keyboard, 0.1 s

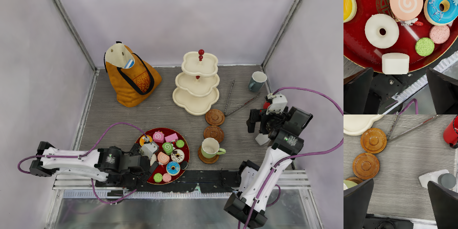R 338 709 371, -7 58 81, 100 0 8, 86. L -161 855 223, 36 86 36, 73 -2 -68, 86. Camera 963, -4 86 50, 100 4 0

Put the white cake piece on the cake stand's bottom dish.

L> a1 f8 s2 k1 e1 j1 x6
